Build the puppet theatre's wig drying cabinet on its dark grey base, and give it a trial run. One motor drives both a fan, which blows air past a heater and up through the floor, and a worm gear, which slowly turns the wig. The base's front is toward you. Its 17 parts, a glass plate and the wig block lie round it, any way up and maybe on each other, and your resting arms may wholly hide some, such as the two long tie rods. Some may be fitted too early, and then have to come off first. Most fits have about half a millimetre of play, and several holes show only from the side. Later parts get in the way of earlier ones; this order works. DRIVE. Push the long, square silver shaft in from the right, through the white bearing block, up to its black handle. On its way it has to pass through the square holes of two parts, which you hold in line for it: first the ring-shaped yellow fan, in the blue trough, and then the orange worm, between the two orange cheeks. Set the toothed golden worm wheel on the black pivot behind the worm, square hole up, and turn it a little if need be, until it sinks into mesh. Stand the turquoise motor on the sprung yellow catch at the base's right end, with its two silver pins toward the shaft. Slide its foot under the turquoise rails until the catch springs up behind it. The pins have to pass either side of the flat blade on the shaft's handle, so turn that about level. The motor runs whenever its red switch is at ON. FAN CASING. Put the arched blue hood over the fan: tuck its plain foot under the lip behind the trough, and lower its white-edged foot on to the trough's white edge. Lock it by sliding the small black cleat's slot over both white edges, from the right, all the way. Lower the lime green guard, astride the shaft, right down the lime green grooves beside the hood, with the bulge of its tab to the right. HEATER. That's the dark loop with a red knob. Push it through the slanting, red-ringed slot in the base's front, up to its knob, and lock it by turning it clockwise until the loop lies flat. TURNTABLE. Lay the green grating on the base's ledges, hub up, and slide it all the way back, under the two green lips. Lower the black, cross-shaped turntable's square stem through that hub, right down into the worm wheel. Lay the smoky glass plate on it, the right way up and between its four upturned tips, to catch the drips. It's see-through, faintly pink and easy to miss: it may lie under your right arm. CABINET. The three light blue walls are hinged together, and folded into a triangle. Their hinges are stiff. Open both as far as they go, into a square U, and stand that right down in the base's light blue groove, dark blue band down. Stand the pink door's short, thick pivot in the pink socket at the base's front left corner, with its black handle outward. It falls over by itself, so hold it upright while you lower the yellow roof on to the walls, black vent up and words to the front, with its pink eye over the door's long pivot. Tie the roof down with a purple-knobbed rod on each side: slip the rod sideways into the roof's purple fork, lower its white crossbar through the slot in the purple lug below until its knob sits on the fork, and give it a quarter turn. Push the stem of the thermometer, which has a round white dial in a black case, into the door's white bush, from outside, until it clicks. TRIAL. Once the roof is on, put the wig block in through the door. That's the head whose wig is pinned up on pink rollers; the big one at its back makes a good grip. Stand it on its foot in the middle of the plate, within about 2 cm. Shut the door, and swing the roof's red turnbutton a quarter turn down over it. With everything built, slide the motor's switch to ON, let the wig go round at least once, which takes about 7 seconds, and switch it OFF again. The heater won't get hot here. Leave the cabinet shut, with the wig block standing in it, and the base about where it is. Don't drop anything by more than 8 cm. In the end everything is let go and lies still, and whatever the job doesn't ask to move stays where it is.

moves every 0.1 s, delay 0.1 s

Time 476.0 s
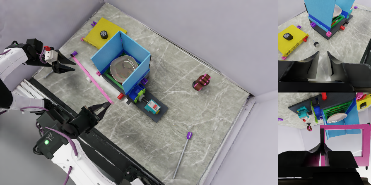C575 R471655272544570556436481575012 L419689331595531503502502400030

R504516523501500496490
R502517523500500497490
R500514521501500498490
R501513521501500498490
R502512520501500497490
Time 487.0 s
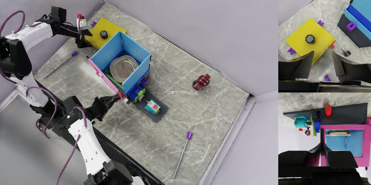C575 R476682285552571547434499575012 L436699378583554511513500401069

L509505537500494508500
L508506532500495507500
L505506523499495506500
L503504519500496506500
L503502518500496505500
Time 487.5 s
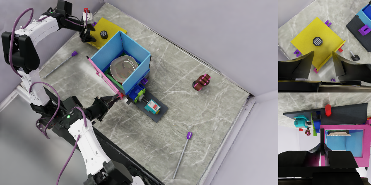C575 R476682285552571547434499575012 L440701388580559514517500401069

L504501518501496504500
L504501516501497504500
L504502514501497504500
L504502514501497504500
L504501515501497504500
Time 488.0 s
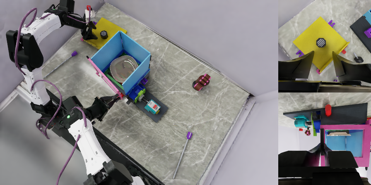C575 R476682285552571547434499575012 L441702393578561514519500402069

L503501513501497503500
L502500511502497503500
L501500507501498502500
L501499506502498502500
L501499506502498502500
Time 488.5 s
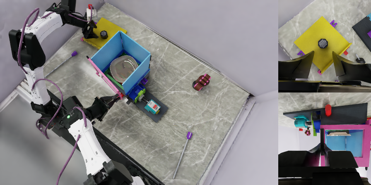C575 R476682285552571547434499575012 L441702394576563515519499402069

L501499507502498502500
L502498507502499501500
L501498506
L500499504
hold
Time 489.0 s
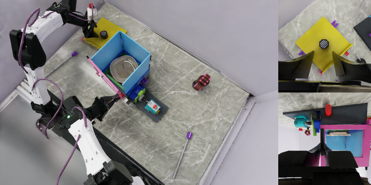C575 R476682285552571547433499574012 L442702396575564516520501402069

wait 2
L505506501
L511512502
L515517502500500501500
L517520501
L513517500
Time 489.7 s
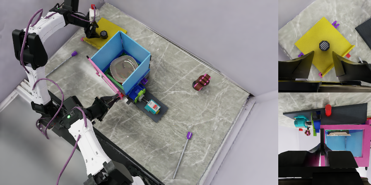C575 R476682285552572547433499575012 L445705396575564516520501402069

L509512502
L506509504
L506509504
L505509502
L506508501
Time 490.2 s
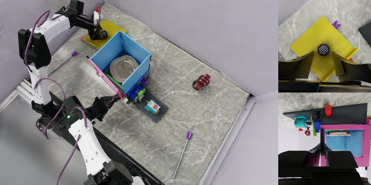C575 R476682285551572547433499575012 L448709397575565516521501402069

L505507501
L506508501
L506509501
L505507501
L503505500
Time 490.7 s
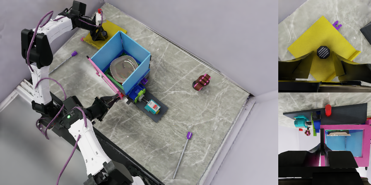C575 R476682285551572547433499575012 L450712397575565516521501402069

L501502500
hold
hold
hold
L500501499500500500460
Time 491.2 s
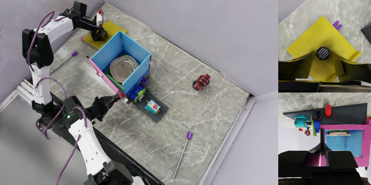C575 R476682285551572547433499575012 L450713397575565516521501402069

L500501499500500500460
L500502498500500500471
L500502498500500500486
L500502498500500500486
L500502498500500500486
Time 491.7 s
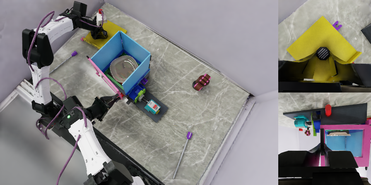C575 R476682285551572547433499575012 L450713398575564517521501402044

L500502498
L500502498
L500502498
L499502498
L499502498
L500502498
L500502498
L500502498
L499490497
L499477497
L500459496501501500490
L500441495502501499490
L502420493506501497490
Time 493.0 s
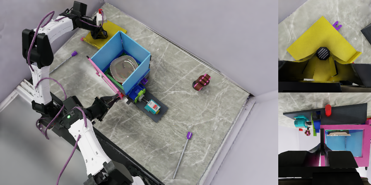C575 R476682285551572547433499575012 L450712397574565516521500402044

L503423495508501496490
L505408496513501493490
L505425498511501494490
L505421495512501493490
L506415493512501492490
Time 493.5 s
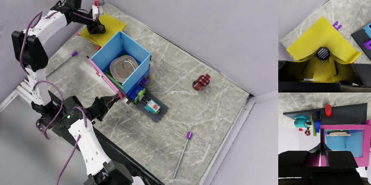C575 R476682285551572547433499575012 L450695396576562520521505402044

L505426493510501493490
L506414492512502492490
L506428494511502493490
L506418492512502491490
L506408489514502490490
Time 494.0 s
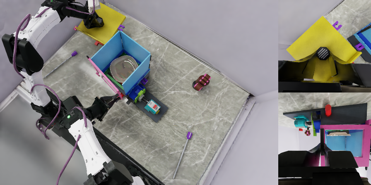C575 R476682285551572547433499575012 L451680395578558525522512403044

L506418490512502491490
L506429491511503492490
L506424488512503492490
L507418484512503491490
L506425485510503492490
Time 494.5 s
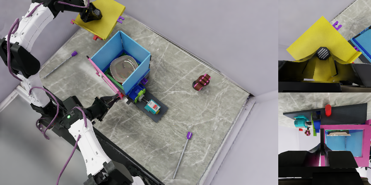C575 R476682285551572547433499575012 L452664394580552530523519405044

L506411482513503491490
L504425484511503492490
L509424472509504493490
L514424459506505494490
L513434462505505495490
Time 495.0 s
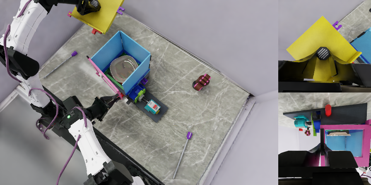C575 R476682285551572547433499575012 L454650393582546533524525406044

L514442456503504496490
L512456454500503498490
L512464450497502500490
L509468460
L509468460498501501490
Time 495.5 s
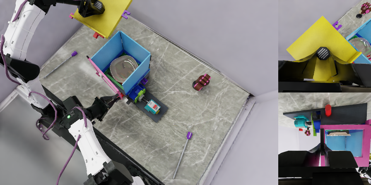C575 R476682285551572547433499575012 L463639378584548526518521404044

L508469457497500501490
L513471449495502502490
L511476456495502501490
L513479449492503500490
L516481443490504500490
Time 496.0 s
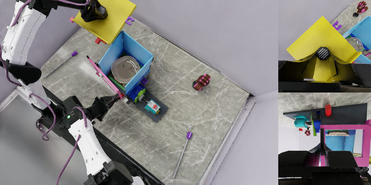C575 R476682285551572547433499575012 L467636370581553526518520404044

L522484434487505501490
L520485437488506500490
L514482447492504500490
L507485460495500500490
L506485461496499501490
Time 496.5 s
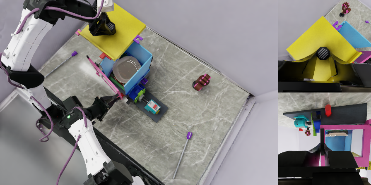C575 R476682285551572547433499575012 L476638350579560511509507401044

L505482467
L507484462499500499490
L504485467500499499490
L504487469
L506482474502499497490
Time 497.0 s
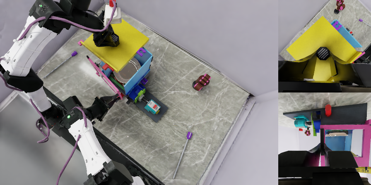C575 R476682285551572547433499575012 L480641338575566506508500400044

L505481481503499496490
L504478487504498495490
L502479490504498495490
L502479490504498495490
L502478490504499494490
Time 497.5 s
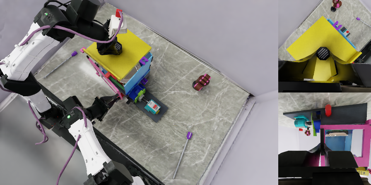C575 R476682285551572547433499575012 L483643330573568504507499400044

L501479491504499494490
L501479491504499494490
L501480491503499495490
L500480493503499495490
L499480495503499495490
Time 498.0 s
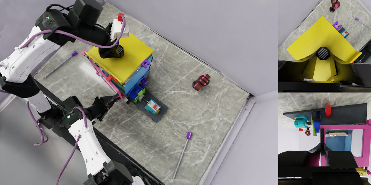C575 R476682285551572547433499575012 L485643327573568504507499400044

L497480498504499495490
L497480499504499495490
L497480499504499495490
L497480499504499495490
L497480499503499495490
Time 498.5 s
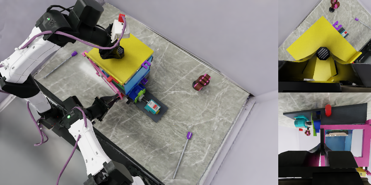C575 R476682285551572547433499575012 L485643326573568504507499400044

L498483499503500495490
L500488500502500496490
L502494501
L503499502
L502502501
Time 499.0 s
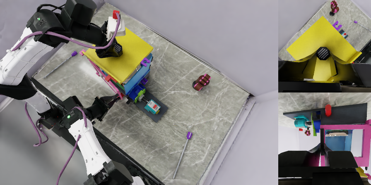C575 R476682285551572547433499575012 L484638326576565507508501400044

L502502501
L501502501
L501502501
L501502501
L501502501
L501502500
L501502501
L501502501
L501502500
L501502500
L501502500
L501502501
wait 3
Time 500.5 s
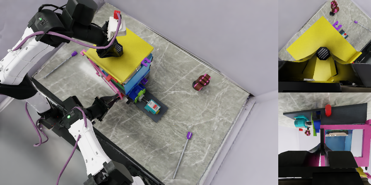C575 R476682285551572547433499575012 L485638326576565507508501400044

L500498499
L500498499
L493490501
L485482502500499500490
L473479507500497500490
L461483511499495502490
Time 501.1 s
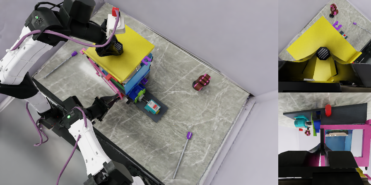C575 R476682285551572547433499575012 L484633326578562507508502400044

L464495510498495504490
L459498511499495505490
L458496510500496503490
L456494510501496502490
L451493512501495501490
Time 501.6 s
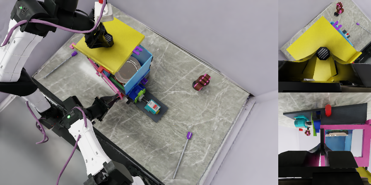C575 R476682285551572547433499575012 L474631334576564513517500401044

L451497512501495502490
L457501510500496502490
L457504512499496503490
L457505513499496503490
L460504511499497503490
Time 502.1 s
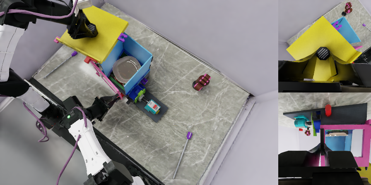C575 R476682285551572547433499575012 L458629344575562522527501404044

L459504511499497502490
L459503510499497502490
L462502509499498502490
L461503511499497502490
L462502512499497502490
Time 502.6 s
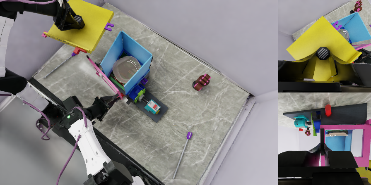C575 R476682285551572547433499575012 L445630353572563528536501407044

L466502512499498501490
L465505516498497502490
L466509518497497502490
L468510517496498502490
L473519518496498502490
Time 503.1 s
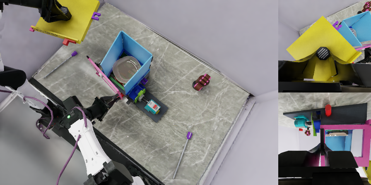C575 R476682285551572547433499575012 L431628362570562536544503410044

L479527518496499501490
L487529513496501501490
L498534514
L506532514502503500490
L512537514502504500490
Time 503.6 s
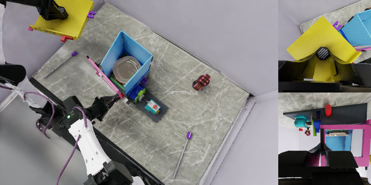C575 R476682285551572547433499575012 L423639371566566536549499413044

L513534514504504500490
L516529514506504499490
L517527513507504499490
L516529512506504499490
L515529513506504499490
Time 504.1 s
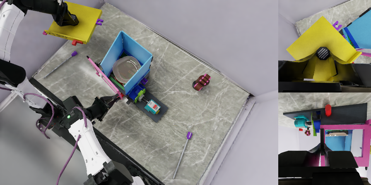C575 R476682285551572547433499575012 L427657378567566533546497411044

L514530513505503499490
L515535513504504500490
L516541513502504500490
L515544512501504500490
L514549512500504501490
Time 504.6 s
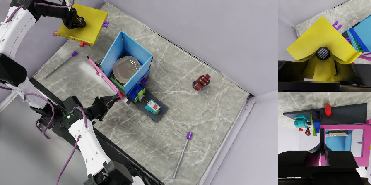C575 R476682285551572547433499575012 L432666383569564535544501410044

L513551511499504501490
L513545510500504501490
L513546509500504501490
L513548508500505501490
L512545507501505500490
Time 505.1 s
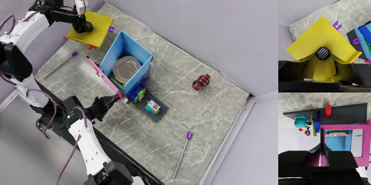C575 R476682285551572547433499575012 L436682388570564532542500409044

L512548506500505501490
L513548505500505501490
L514544505500506500490
L512541502500506500490
L509537499500505500490
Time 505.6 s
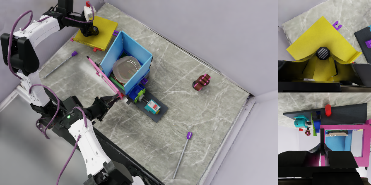C575 R476682285551572547433499575012 L440699394570564531539501408044

L507530496500504500490
L506523494500504500490
L505521493500504500490
L504520492499504501490
L503522490498504501490
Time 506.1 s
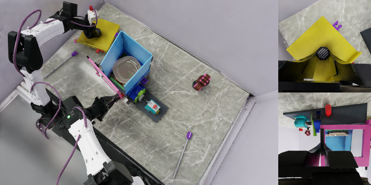C575 R476682285551572547433499575012 L442706396571563531539502408044

L503523489497504501490
L503523488497504501490
L503522487498504501490
L503520487498503501490
L503517487498503501490
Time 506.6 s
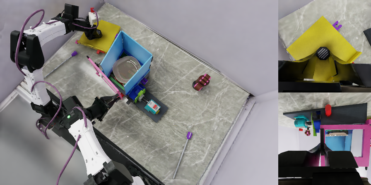C575 R476682285551572547433499575012 L442709397571563531538502408044

L503514489498503501490
L502512489497503501490
L502513489497503501490
L502513488497503501490
L502512488497503501490
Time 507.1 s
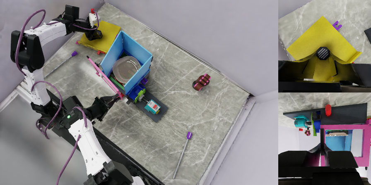C575 R476682285551572547433499575012 L442710396571563531538503407044

L501511489497503501490
L501508491498502501490
L501504495
L499503496
L499502497
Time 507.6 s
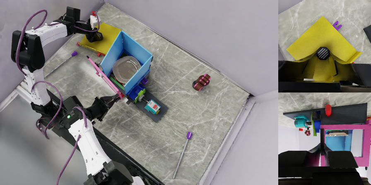C575 R476682285551572547433499575012 L443713394572564529536502407044

L499502497
L499502497
L499503497
L499502497
L499501498499500500517
L500500499500500500517
L500500499500500500515
L500496502
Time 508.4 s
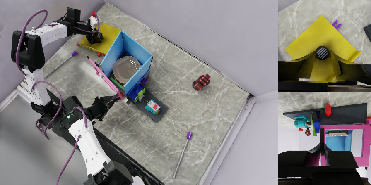C575 R476682285551572547433499575012 L443714393572564527535501406059

L494485501
L487476499
L482463495501497500500
L478451491501496500500
L478434487502491500500
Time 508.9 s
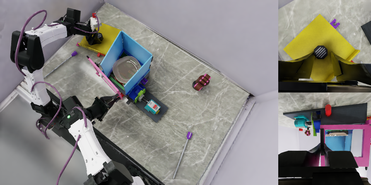C575 R476682285551572547433499575012 L442712391572565526534500406060

L480426484502486500500
L483426478500482501500
L483429477499479502500
L482434477497476502500
L484438475496476502500
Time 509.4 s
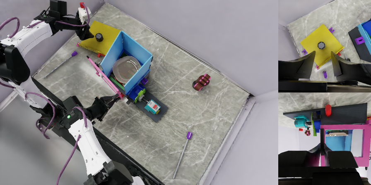C575 R476682285551572547433499575012 L437686385569562537544505410060

L484440474495475502500
L482439475495474503500
L482434477497473503500
L482427478499473502500
L487428476500473502500
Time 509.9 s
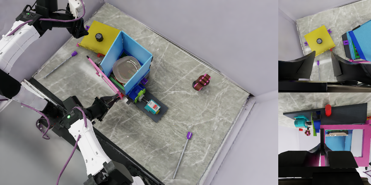C575 R476682285551572547433499575012 L436665374559565548561504421060

L492433474499472501500
L503447475499474501500
L511460476498476501500
L507474483498479501500
L510478487499479501500
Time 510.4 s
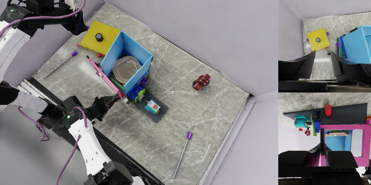C575 R476682285551572547433499575012 L442645363549565558573505432060

L514482491500479501500
L511485496500480501500
L517485494501482501500
L517484494501480500500
L511484497502482500500
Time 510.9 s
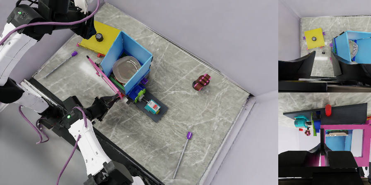C575 R476682285551572547433499575012 L453641356542567561580505440060

L515489493502484500500
L513493491502484500500
L517496489503485500500
L520498488503487499500
L509496495503488499500
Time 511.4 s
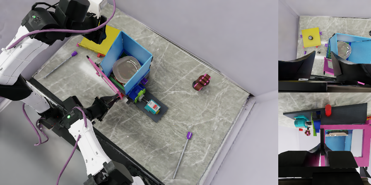C575 R476682285551572547433499575012 L464641348537569563583506444060

L506495500504488498500
L504492502505488498500
L506492501505489498500
L506492501505490498500
L504493504504490498500
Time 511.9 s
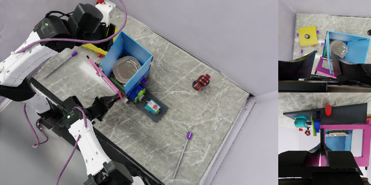C575 R476682285551572547433499575012 L470643343535569563584506446060

L500491506505490498500
L500490506505490498500
L500490505505491498500
L501490505505491498500
L501491505504491498500
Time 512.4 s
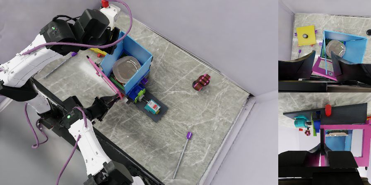C575 R476682285551572547433499575012 L474645341535569563584506447060

L500490506504491498500
L498490508505491498500
L495489509505491498500
L493489510505491498500
L493489510505491498500
